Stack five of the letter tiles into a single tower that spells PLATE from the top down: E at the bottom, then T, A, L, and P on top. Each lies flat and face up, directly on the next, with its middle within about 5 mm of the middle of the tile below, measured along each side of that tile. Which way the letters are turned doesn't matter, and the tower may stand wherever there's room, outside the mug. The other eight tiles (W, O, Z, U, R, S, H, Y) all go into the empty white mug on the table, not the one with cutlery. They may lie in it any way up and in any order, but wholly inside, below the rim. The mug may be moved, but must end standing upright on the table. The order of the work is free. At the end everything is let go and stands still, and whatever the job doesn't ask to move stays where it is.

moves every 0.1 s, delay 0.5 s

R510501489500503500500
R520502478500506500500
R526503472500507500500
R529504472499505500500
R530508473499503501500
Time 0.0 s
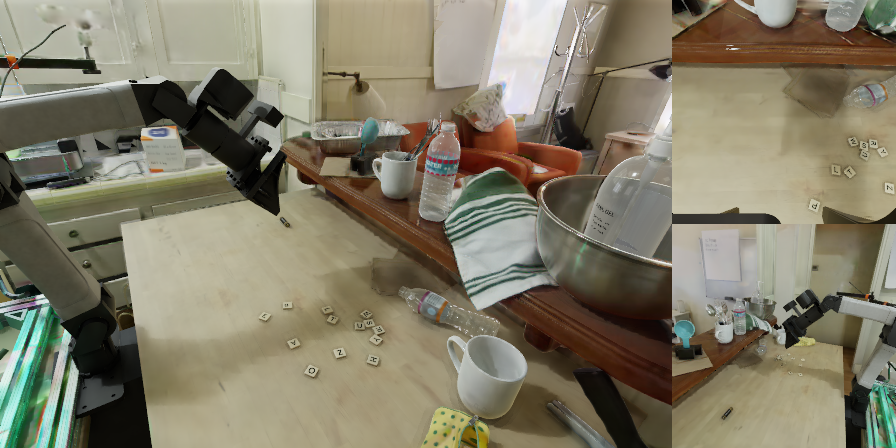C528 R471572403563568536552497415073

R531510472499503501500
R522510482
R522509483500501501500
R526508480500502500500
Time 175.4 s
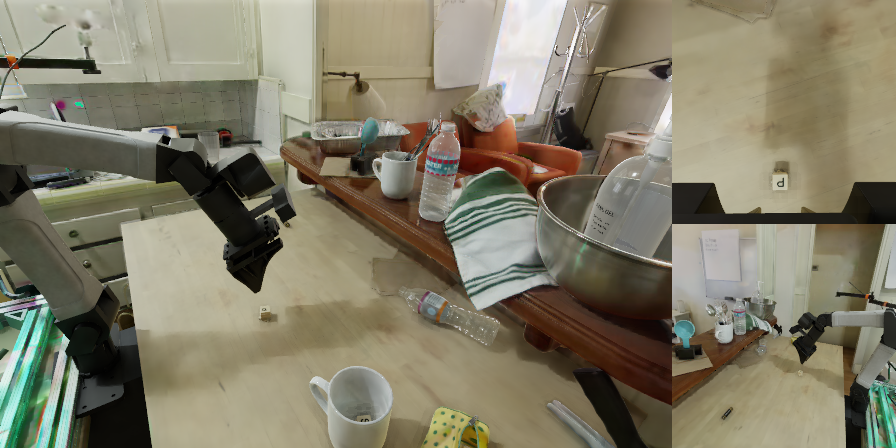C528 R467602378548587511524499403035

hold
hold
hold
hold
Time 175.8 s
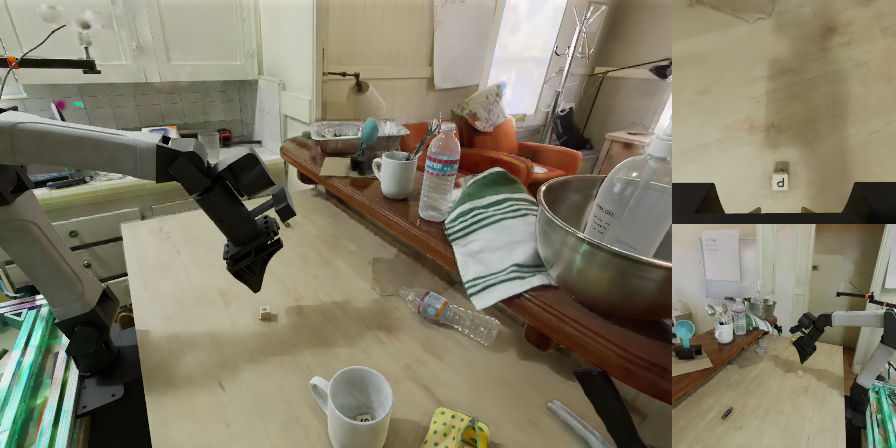C528 R467602378548587511524499403035

done
